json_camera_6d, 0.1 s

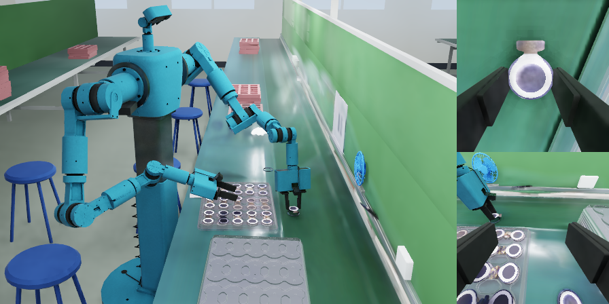R 17 148 1736, 94 31 15, 4 34 -94, 68. L 266 222 1961, 4 99 15, -97 7 -21, 42. Camera 900, 0 -94 -34
{"right": {"position": [0.017, 0.148, 1.736], "rotation": [0.338, -0.888, -0.313, 0.035, 0.344, -0.938], "gripper": 0.068}, "left": {"position": [0.266, 0.222, 1.961], "rotation": [0.218, 0.134, -0.967, -0.975, 0.072, -0.210], "gripper": 0.042}}

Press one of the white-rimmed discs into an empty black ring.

{"right": {"position": [0.016, 0.152, 1.735], "rotation": [0.340, -0.888, -0.310, 0.035, 0.342, -0.939], "gripper": 0.068}, "left": {"position": [0.266, 0.224, 1.962], "rotation": [0.214, 0.132, -0.968, -0.976, 0.073, -0.205], "gripper": 0.038}}
